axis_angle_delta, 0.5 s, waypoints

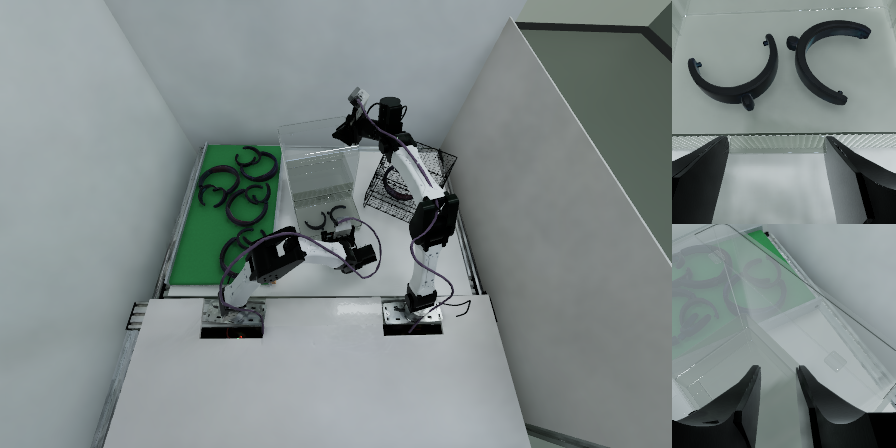R 517 -39 339, 45 87 -18, 89 -46 0, 23. L 274 -32 60, 92 25 -30, 25 -97 -4, 66. Camera -164 1 964, 47 -4 -88, -2 -100 4

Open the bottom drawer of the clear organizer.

right position: -0.5 -0.3 -3.0; rotation: -0.28 0.96 -0.07 4.0; gripper: 2.4
left position: -3.2 -0.7 -0.3; rotation: -0.93 0.20 -0.31 1.7; gripper: 5.3
